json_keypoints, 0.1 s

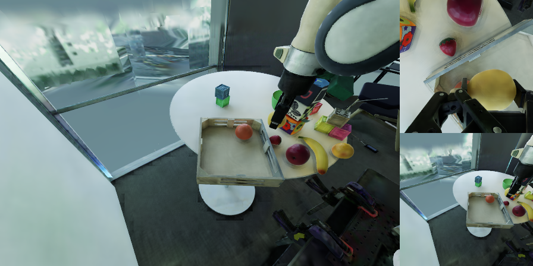R 481 31 179, 2 -3 -100, -40 92 -3, 61. Camera 315 438 493, 58 -39 -72, -55 -83 0
{"arm": {"points": [478.8, 34.0, 298.9, 497.4, -6.6, 180.4, 465.4, 67.7, 177.6]}}

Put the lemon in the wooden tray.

{"arm": {"points": [496.8, 51.6, 247.7, 509.4, 28.7, 127.8, 484.3, 73.8, 127.6]}}
